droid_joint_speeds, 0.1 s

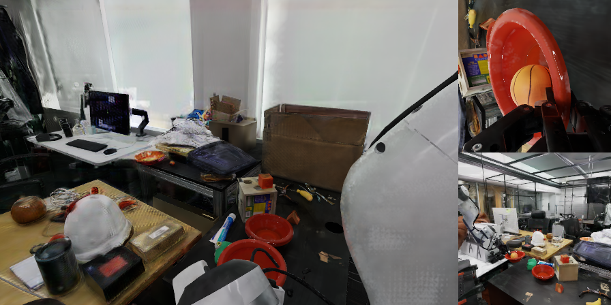R joints 70 70 -26 -84 -27 119 47, 506 316 122, 34 -74 -57, -25 52 -82, 16. Camera 244 584 604, 71 -61 -35, -65 -76 1

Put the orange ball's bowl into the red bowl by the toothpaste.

[-0.07, -0.12, -0.07, -0.25, -0.10, 0.21, -0.02, 0.81]
